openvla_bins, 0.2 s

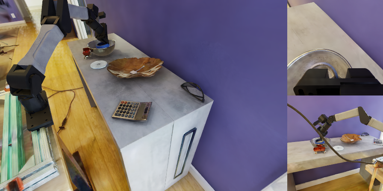R -254 -366 1013, 29 12 95, 96 -5 -29, 9. Camera 433, -4 -77 -64

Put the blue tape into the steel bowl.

128 128 128 128 128 128 0
